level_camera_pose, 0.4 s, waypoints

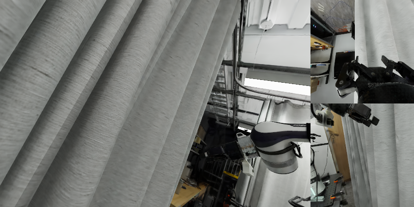R 243 -8 746, -63 61 49, -62 -1 -78, 88. Camera 474, -9 -20 97, 91 -41 0
R561498437437561549438499422088

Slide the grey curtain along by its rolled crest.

R556493451436558550439500421088
